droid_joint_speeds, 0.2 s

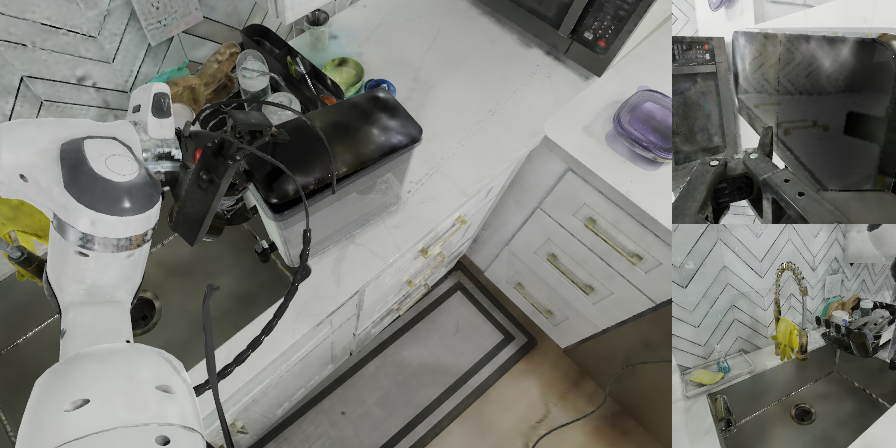R joints 11 4 20 -103 -59 108 7, 637 145 547, 53 -62 -58, -40 42 -81, 75. Camera 253 -13 1118, 44 7 -89, 16 -99 0

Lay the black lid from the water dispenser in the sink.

[0.05, -0.02, 0.05, -0.03, -0.02, -0.09, 0.08, 0.61]
